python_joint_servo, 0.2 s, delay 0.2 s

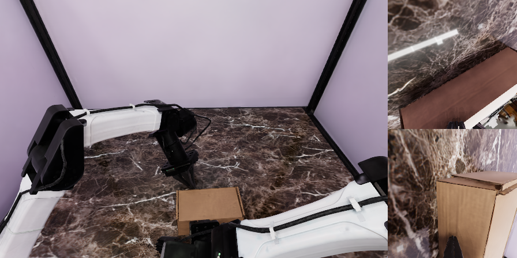R joints 91 116 71 -31 42 -15, 138 -9 32, 68 14 -72, 72 4 69, 0. L joints -44 136 116 -71 36 -32, 261 13 60, -42 -41 -81, -9 -87 49, 0. Camera -87 1 580, 76 0 -65, 0 -100 -1
right.servo_j([1.581, 2.019, 1.240, -0.547, 0.739, -0.267])
right.gripper.move(0.000)
left.servo_j([-0.762, 2.374, 2.019, -1.235, 0.626, -0.551])
left.gripper.move(0.000)

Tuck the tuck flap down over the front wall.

right.servo_j([1.555, 2.023, 1.226, -0.505, 0.735, -0.298])
right.gripper.move(0.001)
left.servo_j([-0.765, 2.398, 2.018, -1.211, 0.621, -0.541])
